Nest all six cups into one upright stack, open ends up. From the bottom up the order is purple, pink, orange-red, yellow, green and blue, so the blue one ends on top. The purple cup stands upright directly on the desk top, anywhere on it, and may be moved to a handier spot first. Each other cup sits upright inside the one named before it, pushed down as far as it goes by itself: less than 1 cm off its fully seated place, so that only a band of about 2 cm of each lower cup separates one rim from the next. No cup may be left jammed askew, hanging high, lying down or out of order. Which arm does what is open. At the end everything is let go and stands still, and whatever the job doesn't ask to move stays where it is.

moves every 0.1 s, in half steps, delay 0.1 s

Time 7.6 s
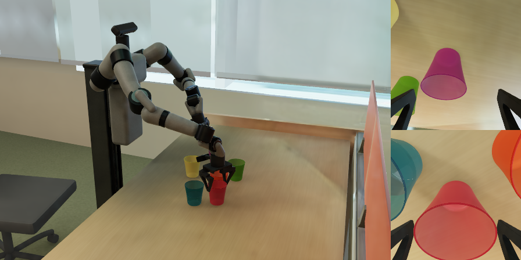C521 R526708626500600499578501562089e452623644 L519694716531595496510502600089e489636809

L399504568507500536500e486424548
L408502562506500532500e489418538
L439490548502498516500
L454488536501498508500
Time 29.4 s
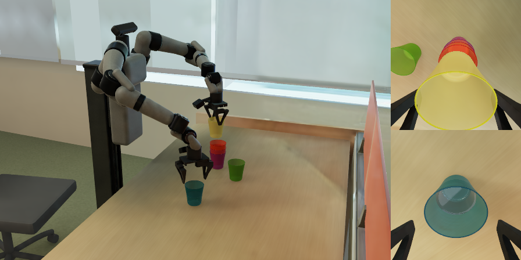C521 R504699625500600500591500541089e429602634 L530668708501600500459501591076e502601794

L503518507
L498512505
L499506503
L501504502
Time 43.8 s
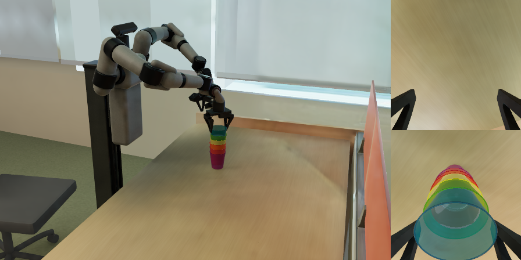C521 R532678709501600500591499541076e463599657 L522674763500600500436500577089e470581824

R499506496
R499506498
R499506498
R499506496
R497504499
hold
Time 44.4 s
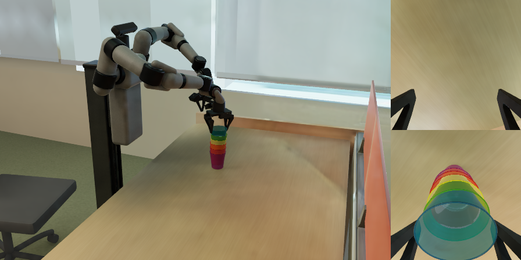C521 R532679709501600500591499541076e463600657 L522674763500600500436500577089e470581824

hold
R499500498499500503515
R499498498499500503515
R500478500500500500512
R496458501
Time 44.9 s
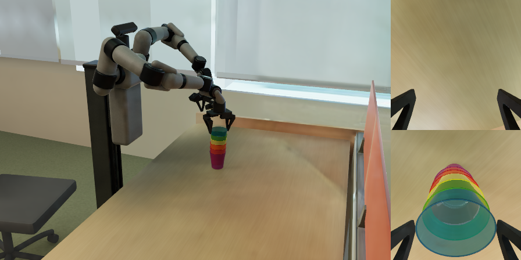C521 R533679709501600500591500540088e462599657 L522674763500600500436500577089e470581824

R480442480
R465438451
R441464417
R427486401
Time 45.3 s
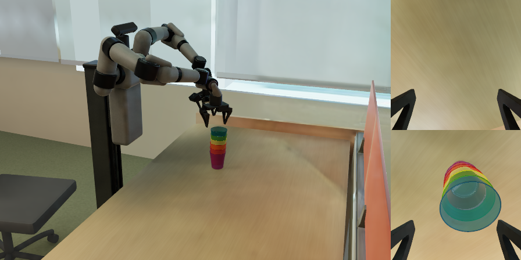C521 R527669705501600500591499542089e456593652 L522674763500600500436500577089e470581824

R425500402
R432500408
R446496429
R455494442
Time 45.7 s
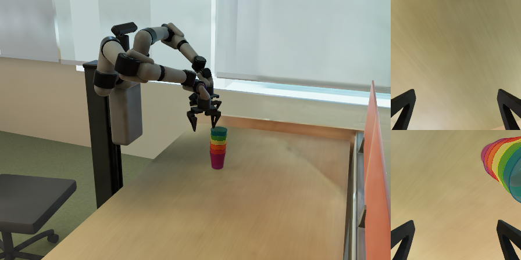C521 R513669687500600500591500541089e441587643 L522674763500600500436500577089e470581824

R468498461
R479498472
R489498487
R494498496
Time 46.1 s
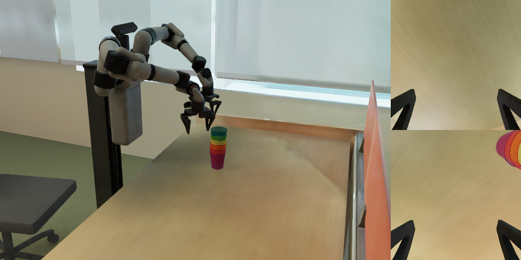C521 R508669680500600500591500540089e433585640 L522674763500600500436500577089e470581824

hold
hold
hold
hold
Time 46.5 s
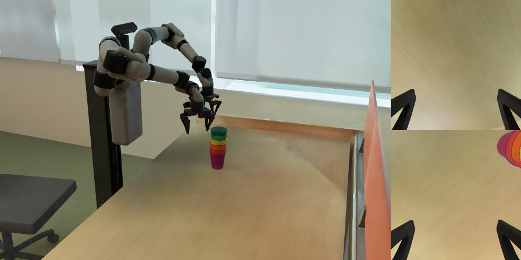C521 R507669680500600500592500540089e432584640 L522674763500600500436500577089e470581824

hold
hold
hold
hold
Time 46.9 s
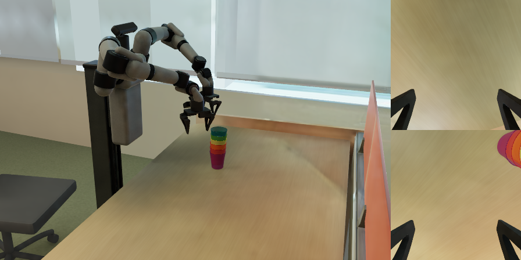C521 R507668680500600500591500541089e432584640 L522674763500600500436500577089e470581824

hold
hold
hold
hold
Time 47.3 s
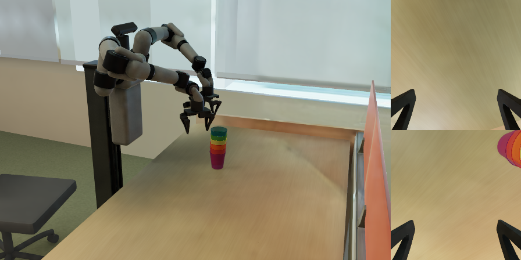C521 R507668680500600500591500541089e432584640 L522674763500600500436500577089e470581824

done
